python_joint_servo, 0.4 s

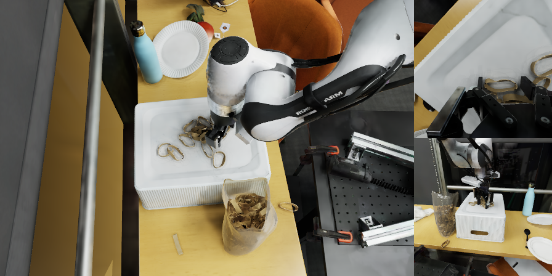R joints -13 27 6 -108 -3 135 25, 627 -85 164, 0 1 -100, 51 86 0, 67. Camera 640 332 985, 4 -44 -90, -100 -6 -1
arm.servo_j([-0.229, 0.465, 0.100, -1.891, -0.060, 2.359, 0.440])
arm.gripper.move(0.067)

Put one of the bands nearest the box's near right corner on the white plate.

arm.servo_j([-0.233, 0.456, 0.099, -1.902, -0.061, 2.361, 0.437])
arm.gripper.move(0.027)
